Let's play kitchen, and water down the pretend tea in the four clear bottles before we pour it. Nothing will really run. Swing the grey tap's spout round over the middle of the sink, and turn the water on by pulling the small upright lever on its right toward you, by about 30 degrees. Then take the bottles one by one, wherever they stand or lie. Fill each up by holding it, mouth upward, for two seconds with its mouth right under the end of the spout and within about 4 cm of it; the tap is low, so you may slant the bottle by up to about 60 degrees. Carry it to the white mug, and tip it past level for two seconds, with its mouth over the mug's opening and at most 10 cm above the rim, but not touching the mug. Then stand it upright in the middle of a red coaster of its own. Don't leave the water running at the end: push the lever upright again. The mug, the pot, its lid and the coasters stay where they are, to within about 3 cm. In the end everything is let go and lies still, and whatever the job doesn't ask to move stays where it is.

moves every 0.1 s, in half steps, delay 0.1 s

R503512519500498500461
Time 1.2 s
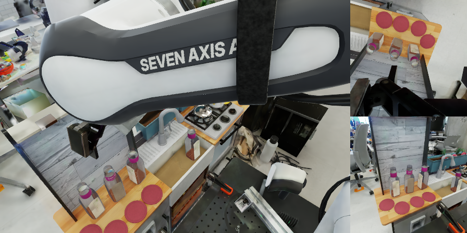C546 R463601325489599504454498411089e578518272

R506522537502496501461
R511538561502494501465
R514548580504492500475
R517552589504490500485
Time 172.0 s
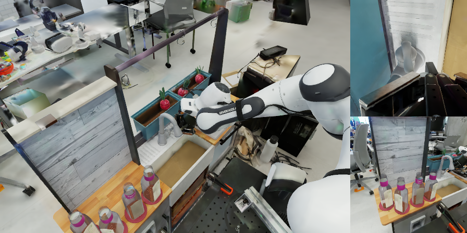C546 R500716431449586508563544436000e599599355

R489480530
R488474529
R488472528
R489474526
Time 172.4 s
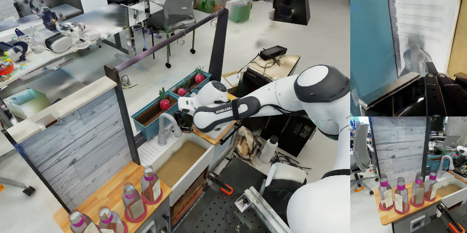C546 R497715435450586510564544437000e596601356

R491476522
R492478518e486488503
R498482514e490488502
R502484510
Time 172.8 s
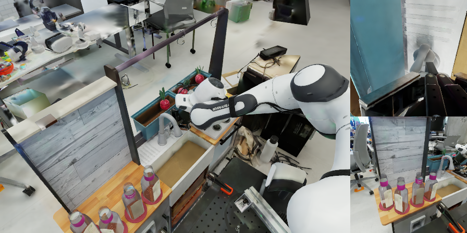C546 R494713437450586510564545437000e594600357

R510486508
R513488505
R513488505
R513490505
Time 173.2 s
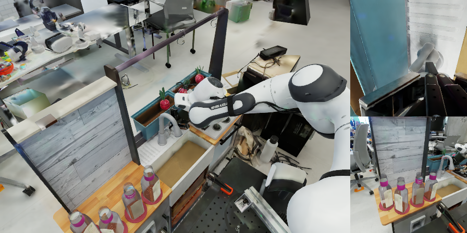C546 R493713438449586510563545437000e593600357

R514490504
R510490502
R507490499
R505492498
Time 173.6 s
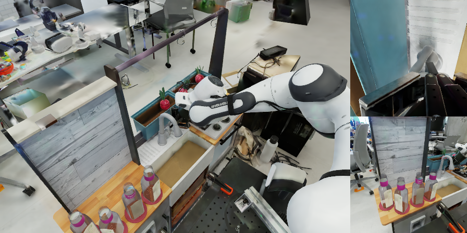C546 R495712439450586510564544437000e593600357

R502494494
R500498494
R499500493
R499500493
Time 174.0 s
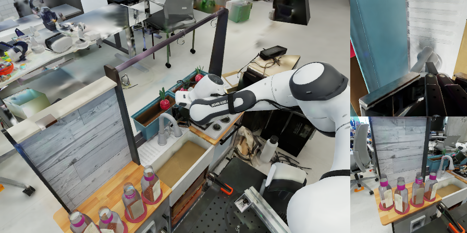C546 R495711439451587509564543437000e593599357

R500500494
hold
hold
hold
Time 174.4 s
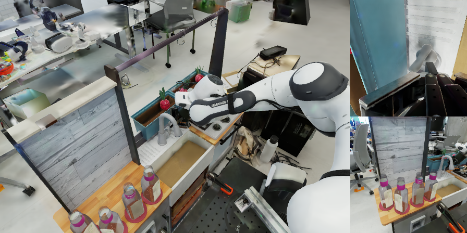C546 R495712438451587509565543437000e593599357

hold
hold
hold
hold
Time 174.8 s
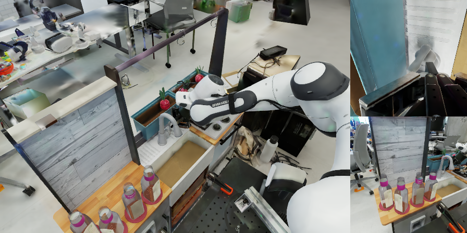C546 R495711438451586509564543437000e594598357

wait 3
R508496497
R516492492
R526476489
R533462490
R541440489500500500540
R547424487501500498540
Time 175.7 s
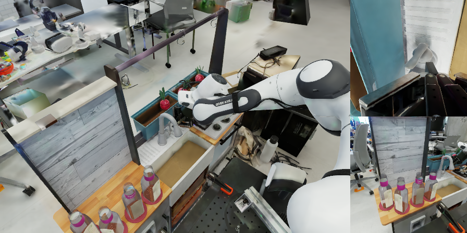C546 R499707437450586509564544437003e598595355

R556406480499498497540
R564394471499498497540
R561400463497498497540
R554410460498498495540
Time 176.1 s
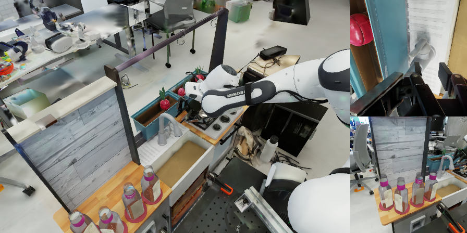C546 R505695436449585511563546437036e605587352

R536442465496498494540
R519470475496498494538
R506488485497500497529
R500496494497500497520
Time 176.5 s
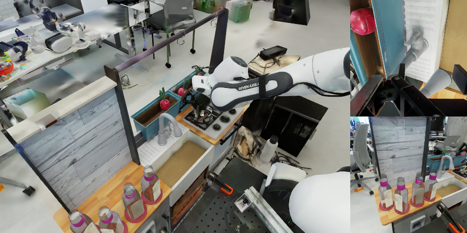C546 R511687432450586509564544438078e611579348

R500496500498502499510
R502496505
R504494506
R504496506
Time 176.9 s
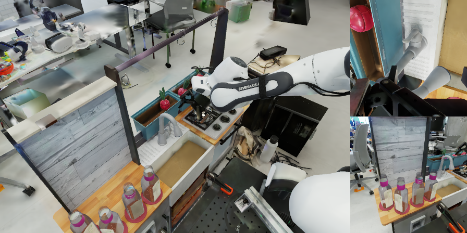C546 R510687431450586509564544437088e611578348

R502496505
R502498505
hold
hold
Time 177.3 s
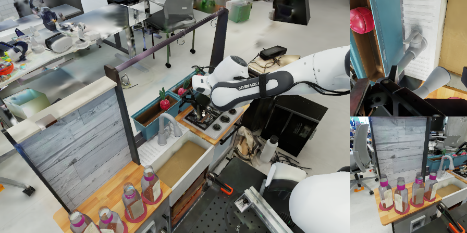C546 R511686431450586509564543437088e611578348

hold
hold
hold
hold
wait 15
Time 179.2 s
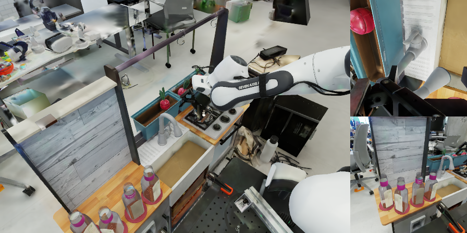C546 R511686432450586509564543436088e611578348

hold
hold
hold
hold
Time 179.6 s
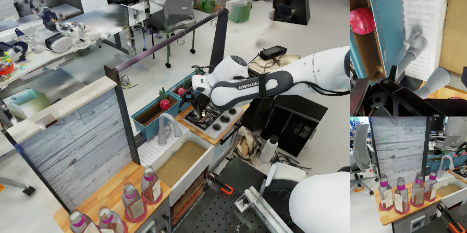C546 R511686432450586509564544436088e611578348

done
